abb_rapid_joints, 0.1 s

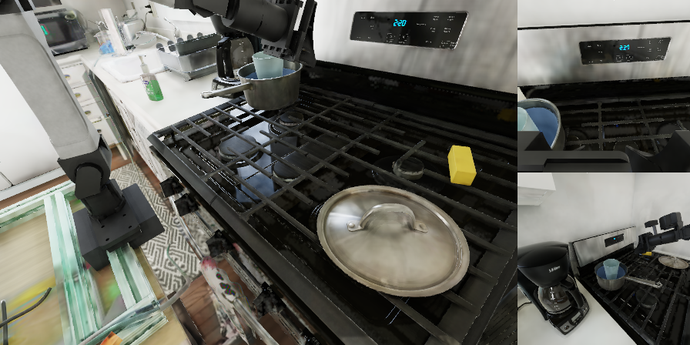R joints -15 92 67 -1 -11 -4, 467 -92 194, 90 -4 -43, -5 -100 -2, 56. Camera 54 -497 352, 43 66 -62, 78 -62 -12
MoveAbsJ [-14.8,92.1,67.4,-1.2,-11.3,-4.0], vmax, fine, tool0;
g_MoveTo 55.5;

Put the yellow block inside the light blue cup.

MoveAbsJ [-24.1,98.4,73.5,-1.4,-17.8,-8.3], vmax, fine, tool0;
g_MoveTo 55.2;
